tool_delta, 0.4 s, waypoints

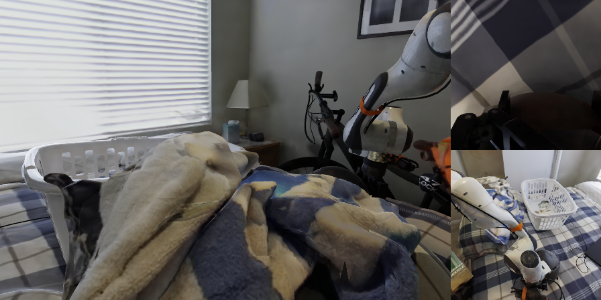R 504 439 969, -5 99 12, 12 12 -99, 89. Camera 484, 0 25 97, 100 -1 0

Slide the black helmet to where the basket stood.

R445505494501504500500
